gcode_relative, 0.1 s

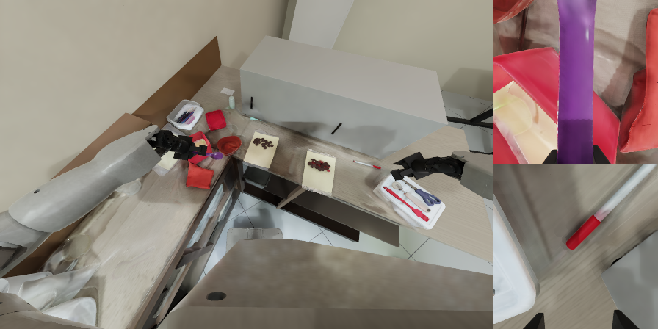R 449 -673 123, 37 -13 -92, 86 43 29, 36. L 500 324 168, 31 -15 -94, -93 16 -33, 17. Base. Camera 161 63 741, 43 1 -90, 1 -100 -1

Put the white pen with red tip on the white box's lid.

T1 G91 G1 X4.7 Y4.7 Z0.7 A0.8 B0.4 C-3.0 S36.0
T2 G91 G1 X13.9 Y-7.1 Z2.2 A1.0 B-0.5 C-0.6 S0.0
